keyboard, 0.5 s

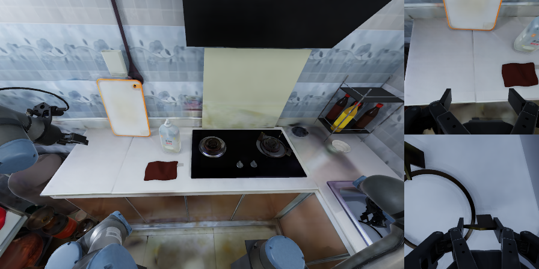R 1020 1000 289, 0 100 0, 36 0 93, 50. L -516 495 427, 3 88 47, 100 -3 0, 88. Camera 1054, 2 71 70, 100 -2 0

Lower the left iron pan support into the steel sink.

R> f2 s1 z21
